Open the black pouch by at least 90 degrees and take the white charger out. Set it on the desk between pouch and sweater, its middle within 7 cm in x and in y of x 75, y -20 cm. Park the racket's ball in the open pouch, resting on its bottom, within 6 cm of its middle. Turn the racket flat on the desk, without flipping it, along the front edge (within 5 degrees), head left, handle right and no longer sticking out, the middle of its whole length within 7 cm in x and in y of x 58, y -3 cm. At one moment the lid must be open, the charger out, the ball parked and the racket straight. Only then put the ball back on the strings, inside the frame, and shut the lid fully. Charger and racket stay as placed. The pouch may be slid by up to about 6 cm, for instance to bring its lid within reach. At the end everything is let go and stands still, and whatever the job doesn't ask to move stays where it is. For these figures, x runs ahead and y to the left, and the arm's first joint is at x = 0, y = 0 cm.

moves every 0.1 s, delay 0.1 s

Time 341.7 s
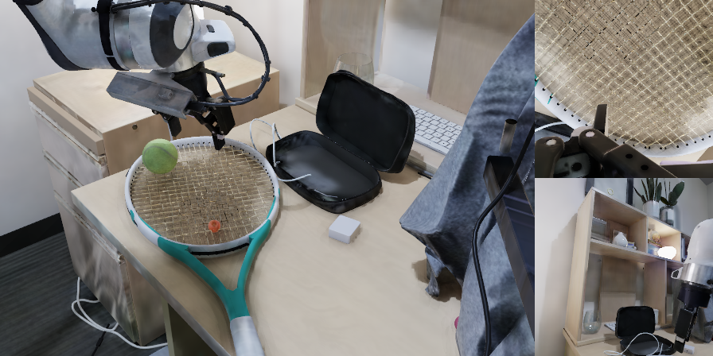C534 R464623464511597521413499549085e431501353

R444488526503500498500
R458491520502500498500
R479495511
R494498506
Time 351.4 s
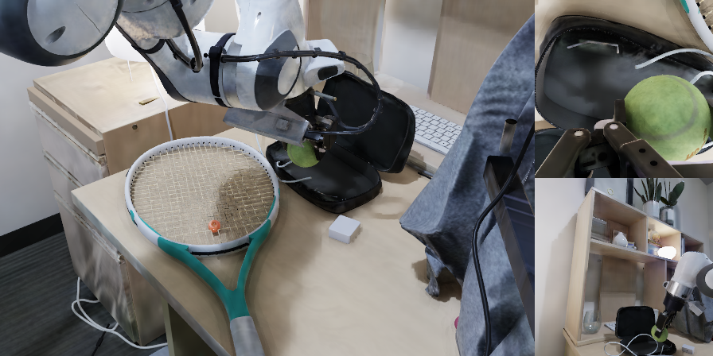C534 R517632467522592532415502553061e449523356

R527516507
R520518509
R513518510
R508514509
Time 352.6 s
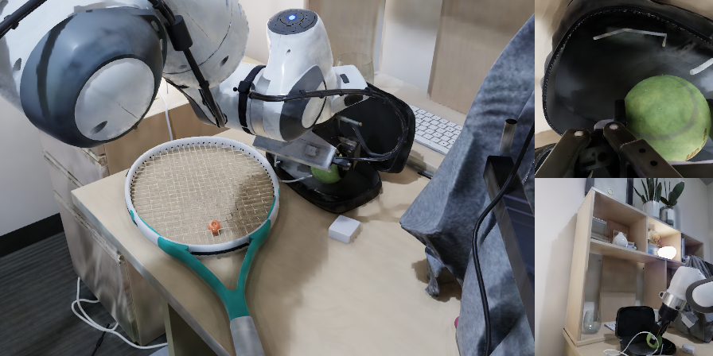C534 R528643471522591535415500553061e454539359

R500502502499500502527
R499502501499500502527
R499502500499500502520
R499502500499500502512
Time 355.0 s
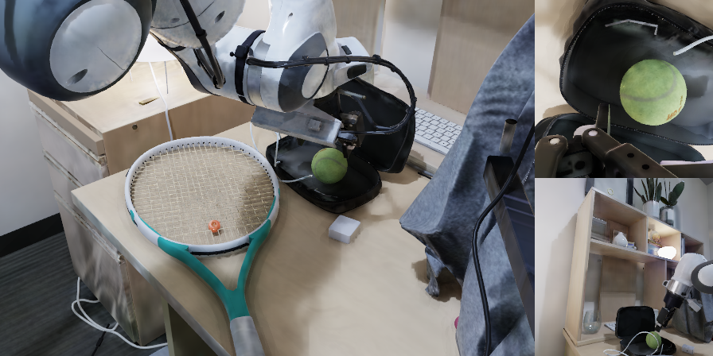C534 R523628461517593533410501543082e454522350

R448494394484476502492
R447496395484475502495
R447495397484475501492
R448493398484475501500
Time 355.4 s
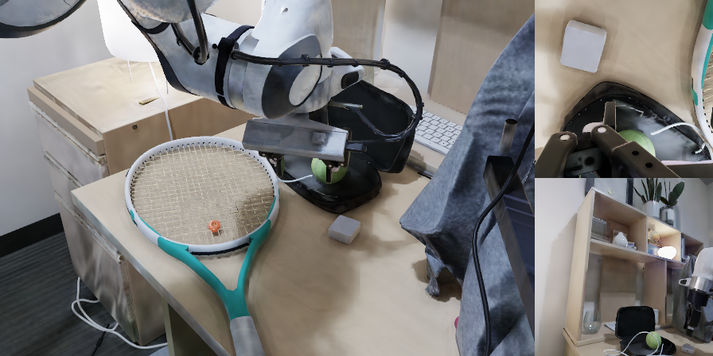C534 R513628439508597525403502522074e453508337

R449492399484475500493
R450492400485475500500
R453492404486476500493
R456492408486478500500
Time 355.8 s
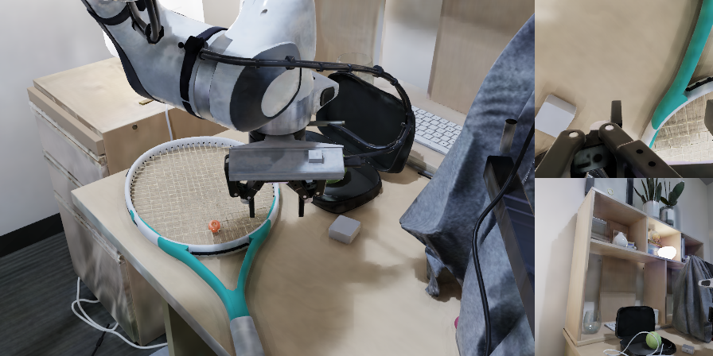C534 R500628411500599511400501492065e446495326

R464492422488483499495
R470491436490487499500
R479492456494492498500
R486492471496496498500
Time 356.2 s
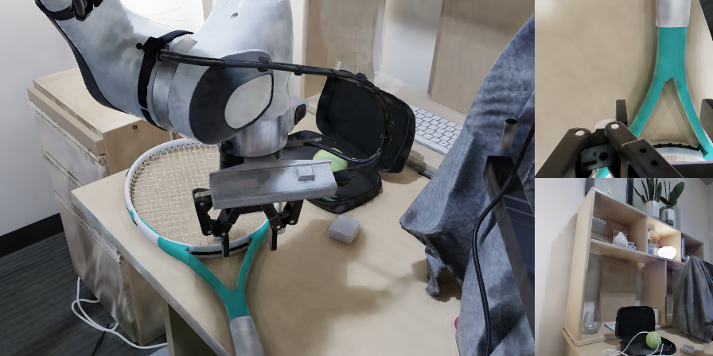C534 R492627394498600502403498475060e439488320

R491494480497499498500
R494495486
R495495487
R496495488
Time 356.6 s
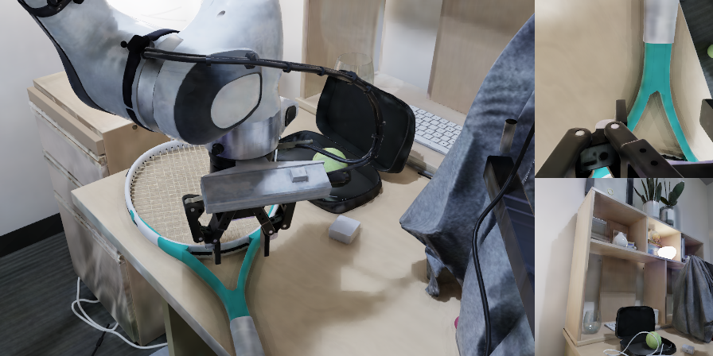C534 R490627392498600501404498474060e437486320

R497495489
R498496492
R499497496
hold
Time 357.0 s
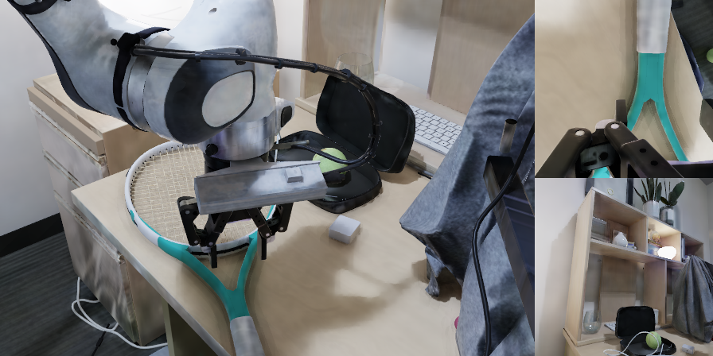C534 R490626389499600499403499474060e434485319

hold
R501502502
R501502503
R501502503
R501502503
R501502503
R501502503
R501502503
R501502503
R501515502
R502527501
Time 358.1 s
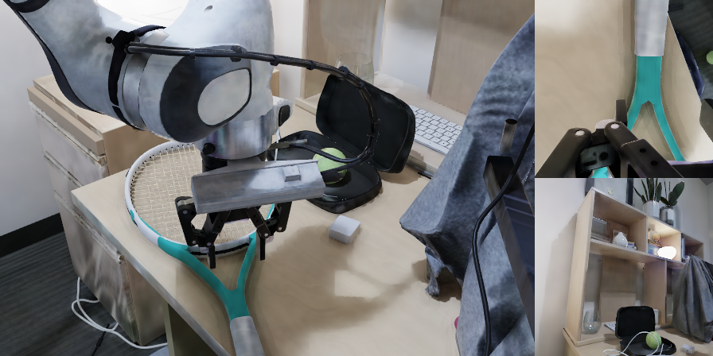C534 R489626389499600499403499474060e435485319

R503540499
R504550498500501499500
R503544499
R503538501
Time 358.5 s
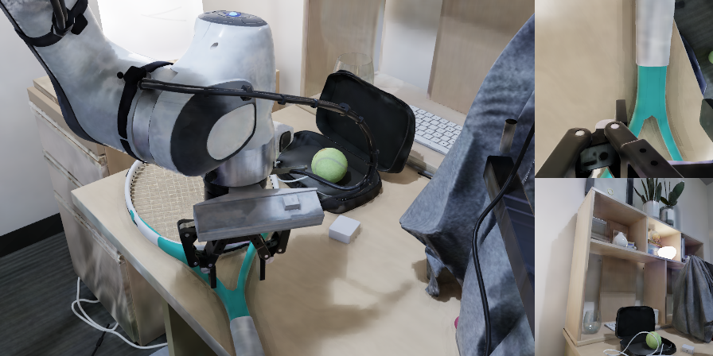C534 R489637387499600500403499476060e441489321

R504530503
R506526504
R506525504
R506518504
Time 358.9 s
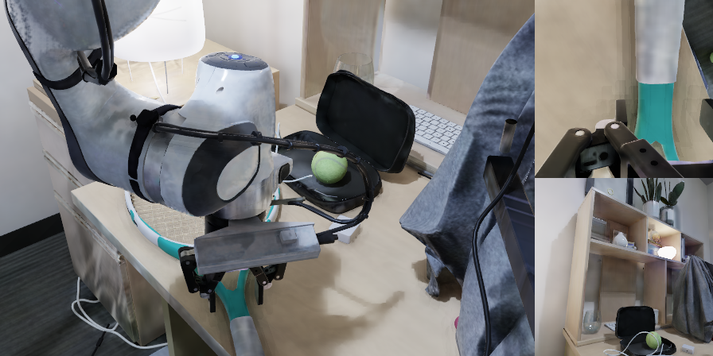C534 R489645387498600500403498476060e446493323

R505512503
R505506503500500498460
R506502502500499498460
R505501502499499498460
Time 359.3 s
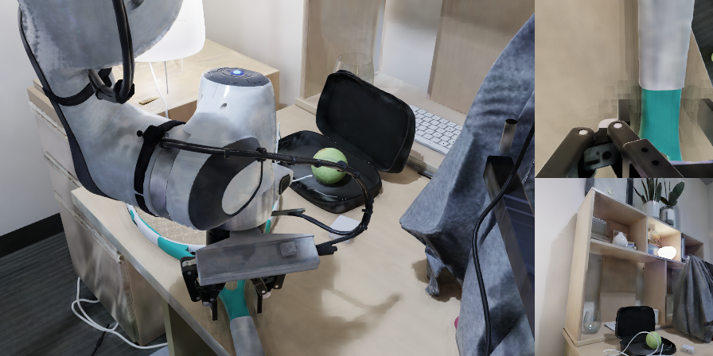C534 R489648388498600500403498476048e448496324

R505501501499499498460
R504501501499499498462
R502501501500500499470
R501501500500500499473
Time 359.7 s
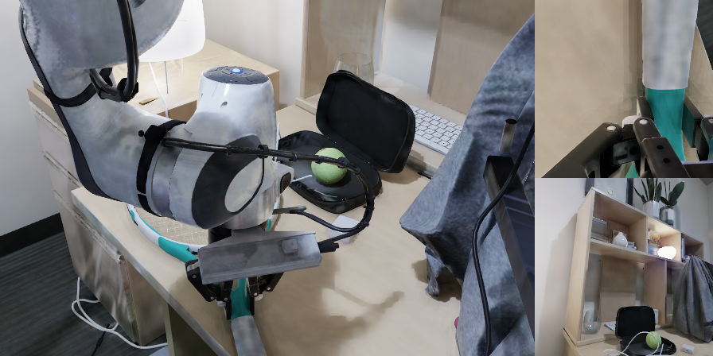C534 R490648388499600500403499476027e448496325

R501501500500500500473
R501501500500500500473
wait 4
R500493500
R500486500
R500479500
R500471500
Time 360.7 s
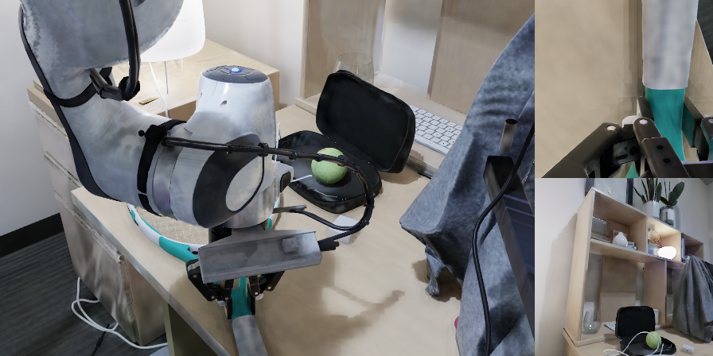C534 R490648388500600500403500476027e448496325

R499472499
R498475496
R497480495
R495484494
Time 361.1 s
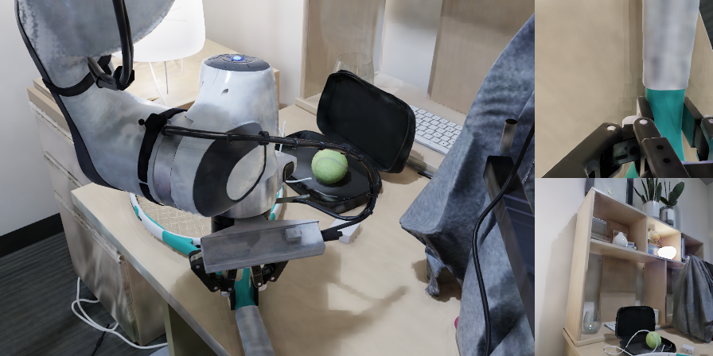C534 R491645390501600501403501476027e447495324

R495485494
R495485494
R495486494
R496490494
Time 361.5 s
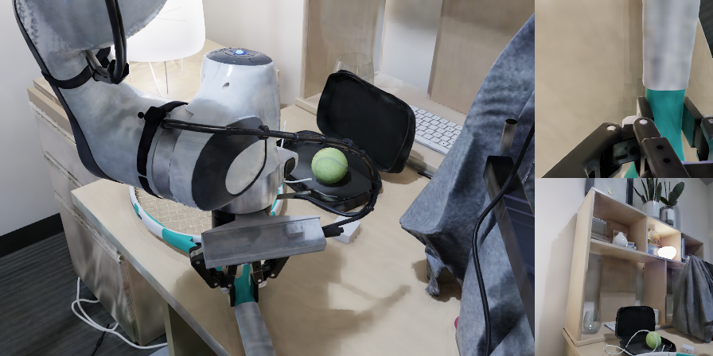C534 R491642389499600500403500476027e446493323

R496494495
R497499497
R498502499
R499503500
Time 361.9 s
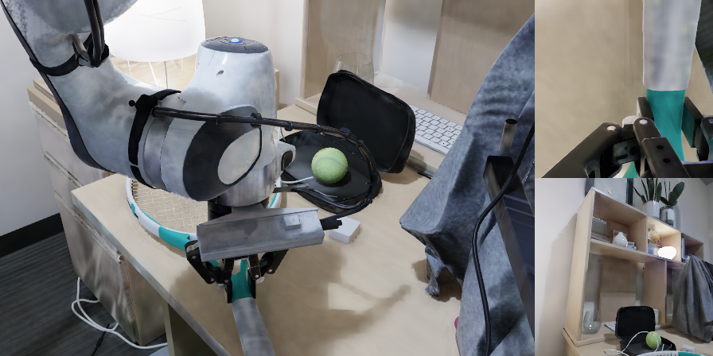C534 R490640388500600500403500476027e444491322

R500503501
R501503502
R501502502
R501502502
R501502502
R501502502
R501502502
R501502502
R505502504500498500490
R509502506500495500490
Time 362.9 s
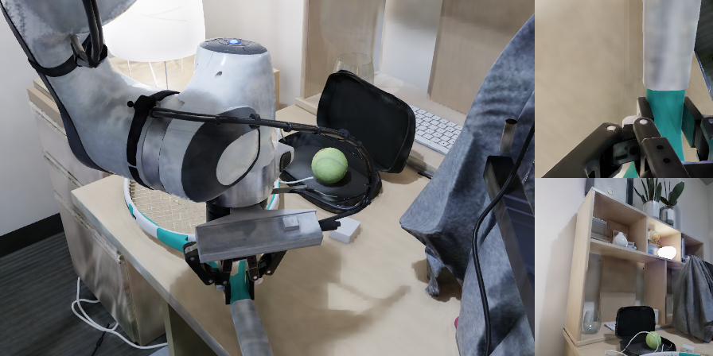C534 R490640388499600499403499475027e444492322

R517502510500491500490
R522502512500487500490
R527502514500485500490
R528502514500484500490
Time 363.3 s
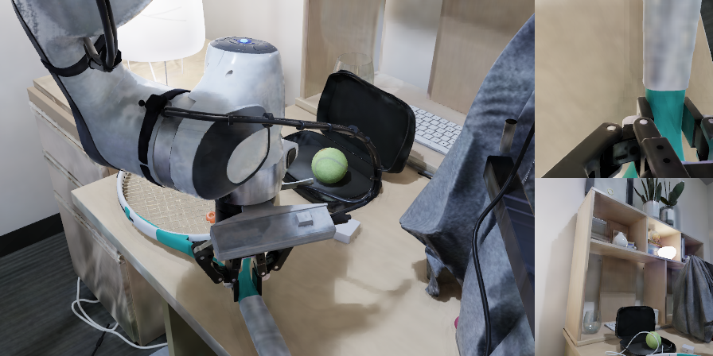C534 R493640390499600500406499467027e446493322

R529503515500484500490
R529503515499484500490
R529503515499484500490
R528503515499483499490
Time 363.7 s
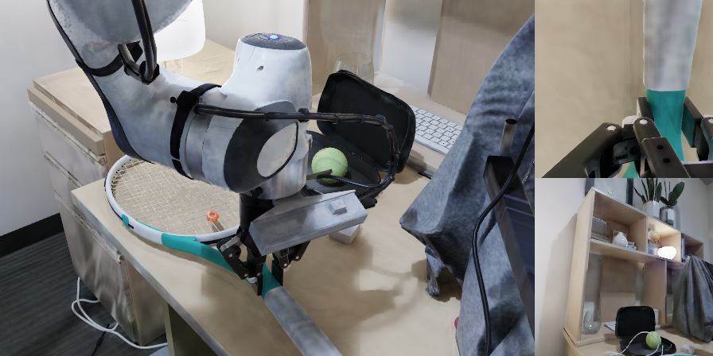C534 R501641394499600501413499451027e450497323

R527503514499484499490
R525503513499485499490
R520508510499489500490
R514512507499493500490
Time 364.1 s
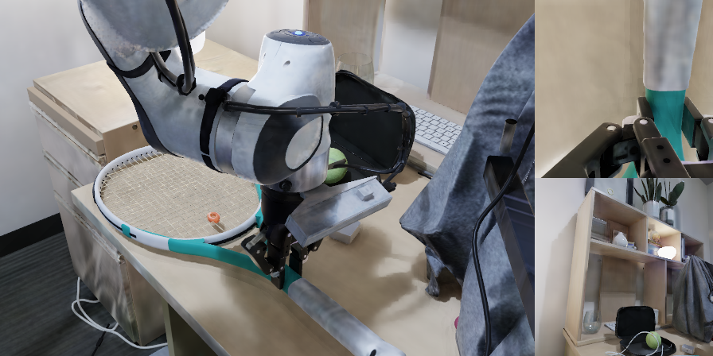C534 R507641397499600501421500439027e454501323

R510514505499496500490
R507515503499497500490
R506514501
R506513500
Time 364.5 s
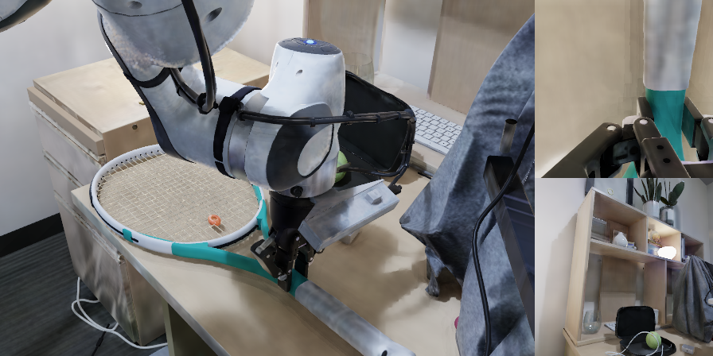C534 R508644398498600501423499437027e456504324

R506512500
R506510500
R506508500499499498534
R506505500499499497533
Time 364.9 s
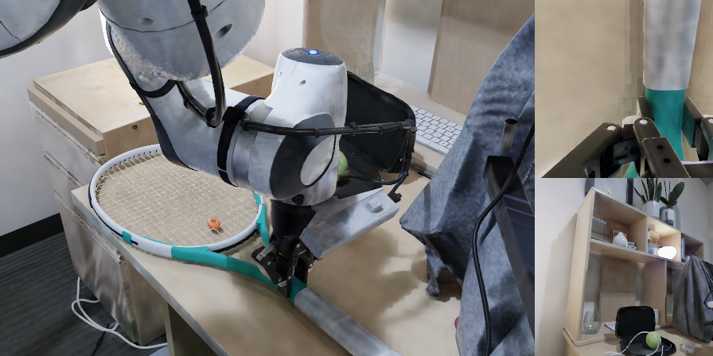C534 R508647398497600501423498436027e458506324

R506504501499499497533
R506503501499500497525
R505503501499500498517
R504504501499500498508
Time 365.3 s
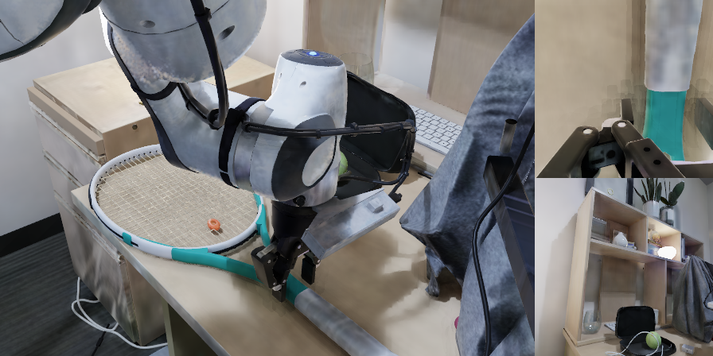C534 R509647398498600500424499435060e458506324

R502503502
R501503502
R500502502
hold
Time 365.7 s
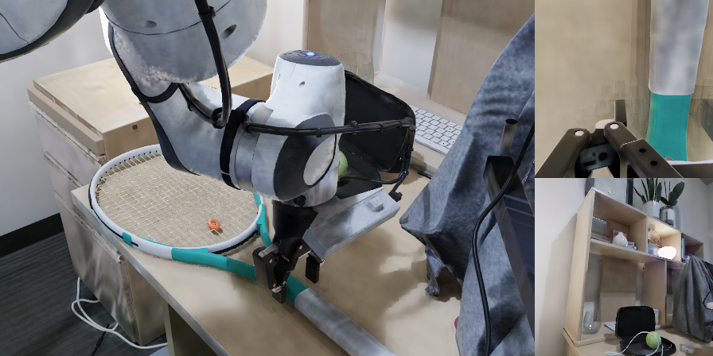C534 R510648398499600499424499435061e458507325

hold
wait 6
R500489500
R500478500
R500456502501502500506
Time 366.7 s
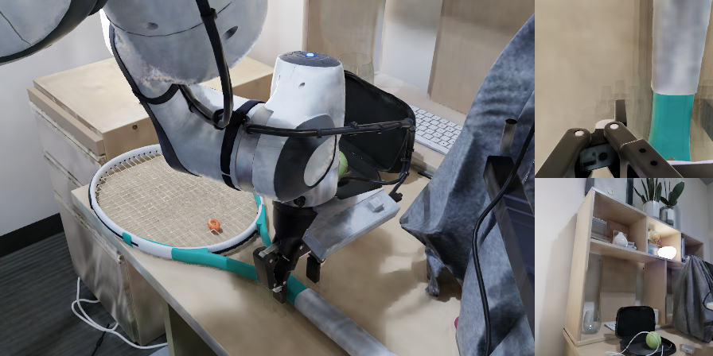C534 R510648399500600500424500435061e458506325

R498437503501503501506
R498435516504511503509
R497442528506517504500
R497459539508523505507
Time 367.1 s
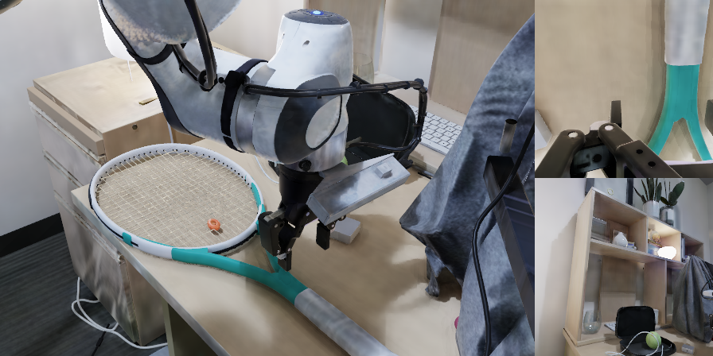C534 R513634404501600505419504441069e455502324

R497474546510526506500
R498483550511528506506
R501487555512529506500
R503489557513529506507
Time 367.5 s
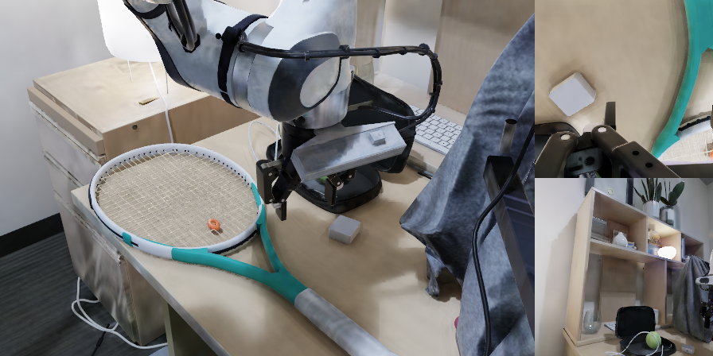C534 R513624419501599516406507468078e452501326

R505491558513529506500
R507491558513529505506
R508491558513529505500
R509490559513529505506
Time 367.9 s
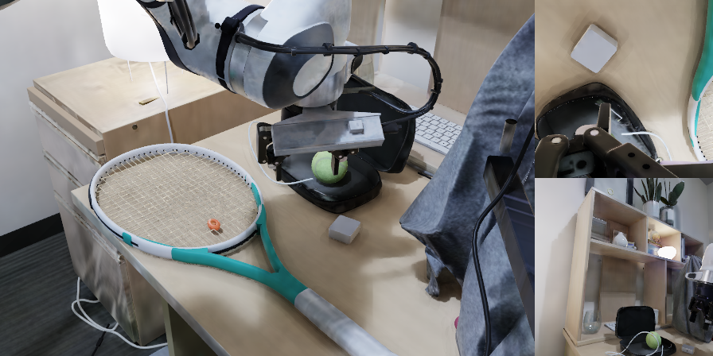C534 R515620436505596529400506497084e453504332

R510490560513530505500
R516499560511529504500
R523507560508528503500
R524514551505522502500
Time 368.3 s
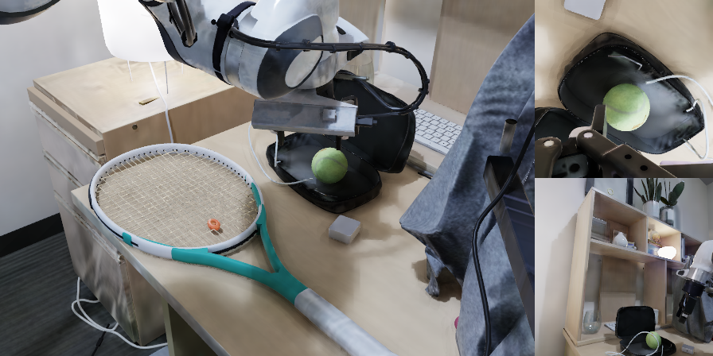C534 R518618453512592537404502527087e452509341

R524517544503518502500
R519514529502511502500
R514509516501506502500
R510504507500503502500
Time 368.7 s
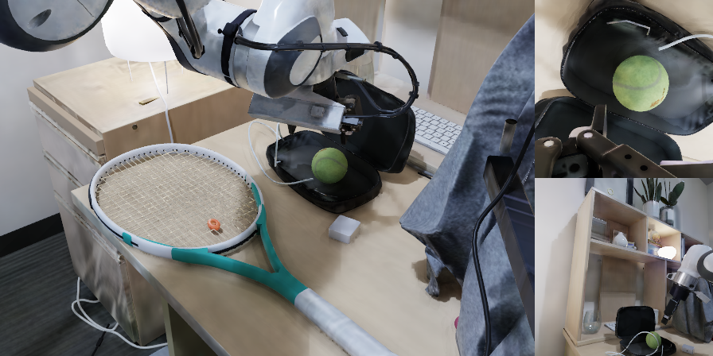C534 R522622463517591538408501539087e452517349

R507501502
R504500500
hold
hold
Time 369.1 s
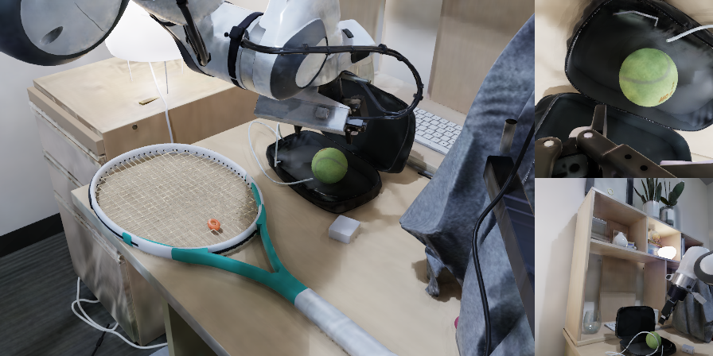C534 R524622464517591538409500541087e452519350

hold
hold
hold
hold
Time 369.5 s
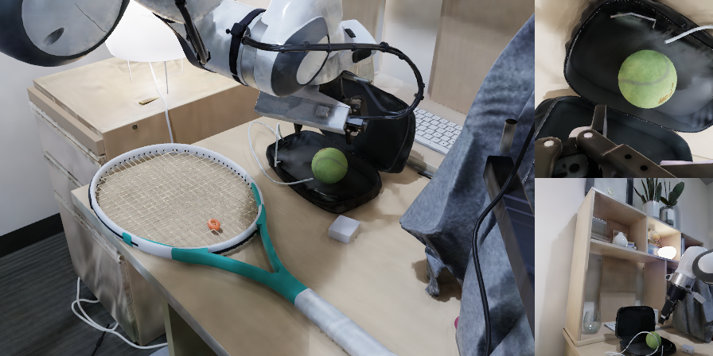C534 R524622464516592537409499541087e452519351

hold
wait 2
R502512505
R505524510
R508536516
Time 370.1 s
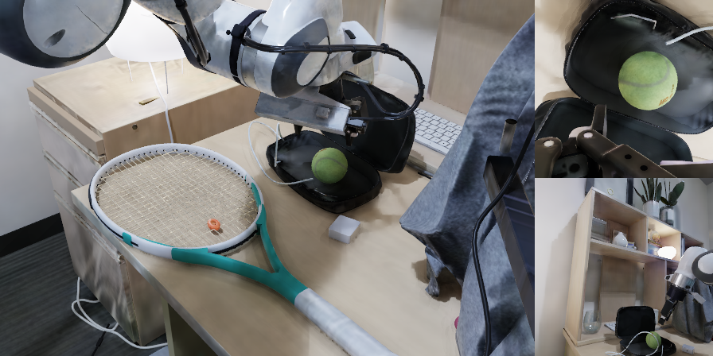C534 R524624464516592536409499541087e452522352

R511544521
R511539520
R511534519
R511528517
